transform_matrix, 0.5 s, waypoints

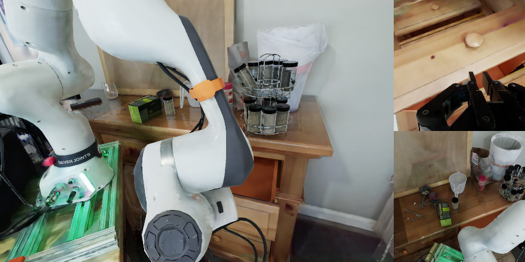R 307 -214 -86, 29 71 -64, -64 64 42, 17. Camera 206 -599 347, 26 85 -46, 94 -34 -9
matrix: -0.710 -0.640 0.292 0.307 -0.290 0.645 0.707 -0.214 -0.641 0.418 -0.644 -0.086; gripper: 0.017

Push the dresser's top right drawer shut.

matrix: -0.700 -0.655 0.286 0.348 -0.275 0.616 0.738 -0.183 -0.659 0.438 -0.611 -0.141; gripper: 0.018
